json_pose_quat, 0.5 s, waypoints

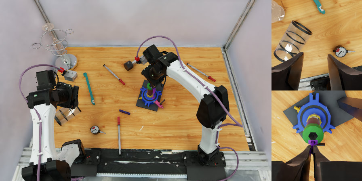R 334 -58 161, 26 25 -93, 70 -71 0, 5. L 217 326 202, 55 -15 -82, -26 -97 0, 40. Camera -163 7 962, 50 3 -86, 2 -100 -2
{"right": {"position": [0.334, -0.058, 0.161], "rotation": [0.069, -0.908, -0.375, -0.173], "gripper": 0.005}, "left": {"position": [0.217, 0.326, 0.202], "rotation": [0.040, 0.947, -0.123, 0.296], "gripper": 0.040}}

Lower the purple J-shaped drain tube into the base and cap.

{"right": {"position": [0.334, -0.058, 0.158], "rotation": [0.069, -0.909, -0.374, -0.172], "gripper": 0.000}, "left": {"rotation": [0.041, 0.946, -0.123, 0.296], "gripper": 0.041}}
